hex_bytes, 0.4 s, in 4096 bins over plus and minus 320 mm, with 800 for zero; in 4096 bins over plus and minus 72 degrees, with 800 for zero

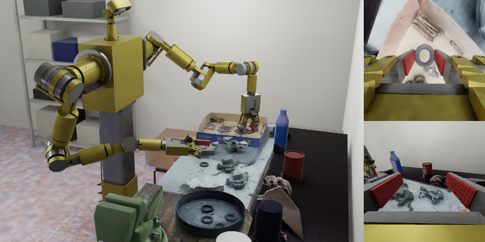R 127 722 1643, 98 11 15, 14 6 -99, 81. L 356 819 2092, -1 100 1, -93 0 -36, 39. Camera 879, 0 34 94, 100 0 0

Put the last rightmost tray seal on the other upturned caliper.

8008008008008008000108047FC76B800800800865
